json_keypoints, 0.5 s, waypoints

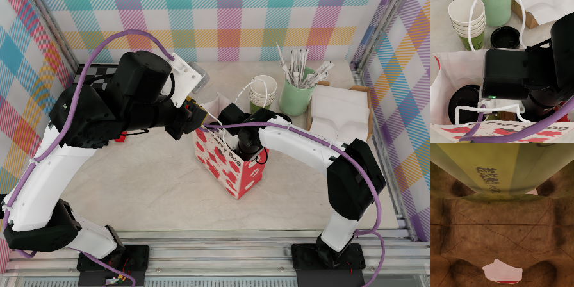R 256 -65 108, 11 10 -99, 69 -72 0, 25. L 216 48 438, 53 -57 -63, -73 -68 0, 25. Camera -171 2 949, 51 1 -86, 0 -100 -1
{"right": {"points": [243.2, -77.2, 227.1, 240.8, -48.5, 108.5, 271.6, -80.9, 108.5]}, "left": {"points": [152.1, 115.9, 513.3, 199.4, 32.5, 437.6, 232.3, 63.2, 437.7]}}

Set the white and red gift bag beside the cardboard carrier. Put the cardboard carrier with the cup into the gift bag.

{"right": {"points": [243.0, -77.4, 202.1, 233.1, -45.4, 83.1, 274.1, -88.6, 83.0]}, "left": {"points": [151.3, 116.6, 512.0, 198.7, 32.7, 436.8, 232.1, 64.0, 436.9]}}
